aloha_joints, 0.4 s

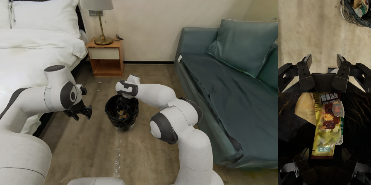R joints 24 28 4 -96 28 114 19, 530 170 215, -29 36 -88, -77 -64 0, 71. L joints 0 -40 18 -137 11 98 -38, 326 349 420, 1 0 -100, 8 -100 0, 55. Camera -56 46 980, 73 -3 -68, -2 -100 2
[-0.005, -0.693, 0.313, -2.386, 0.197, 1.716, -0.662, 0.64, 0.415, 0.480, 0.069, -1.674, 0.493, 1.994, 0.328, 0.83]

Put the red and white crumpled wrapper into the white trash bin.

[-0.005, -0.693, 0.313, -2.386, 0.197, 1.716, -0.662, 0.64, 0.367, 0.402, 0.061, -1.563, 0.451, 1.799, 0.337, 0.83]
